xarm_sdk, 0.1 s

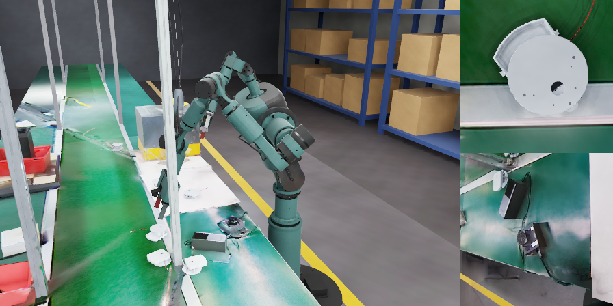R 396 -231 306, 30 78 -55, 17 -61 -77, 86. L 612 160 114, 37 5 -93, 17 -99 2, 86. Base. Head 6 63. Camera 558 1583 860, -15 -93 -34, -99 15 0
right.set_servo_cartesian([395.6, -231.1, 306.1, -125.5, -18.3, -8.5])
right.set_gripper_position(850)
left.set_servo_cartesian([612.4, 160.1, 114.2, 178.9, -21.9, 10.0])
left.set_gripper_position(850)
base.move(0.0, 0.0, 0.0)
head.move(5.6, 62.9)

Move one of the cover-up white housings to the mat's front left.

right.set_servo_cartesian([395.5, -231.3, 305.9, -125.6, -18.3, -8.5])
left.set_servo_cartesian([611.3, 156.4, 99.4, 179.7, -21.8, 8.7])
head.move(5.5, 62.8)
